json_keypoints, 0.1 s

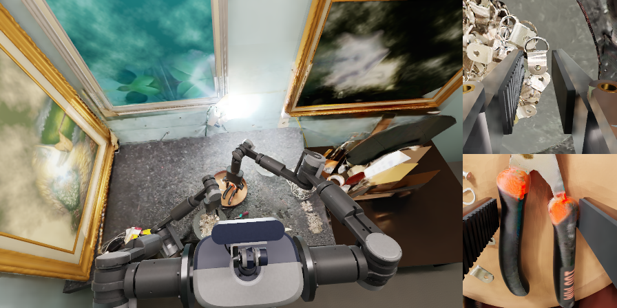R 498 10 16, -4 9 -100, -53 -85 -5, 56. L 344 111 29, -12 -2 -99, 59 -81 -6, 21. Camera -100 41 1290, 55 -3 -84, -7 -100 -1
{"right": {"points": [503.0, -0.6, 135.8, 517.8, 42.0, 18.3, 477.8, -22.1, 14.4]}, "left": {"points": [358.2, 113.1, 148.6, 355.6, 94.8, 28.3, 331.6, 127.8, 30.7]}}

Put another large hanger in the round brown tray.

{"right": {"points": [503.0, -0.7, 135.3, 521.4, 47.8, 18.2, 474.1, -28.0, 13.6]}, "left": {"points": [358.2, 113.3, 148.5, 354.3, 97.0, 28.3, 332.9, 125.9, 30.5]}}
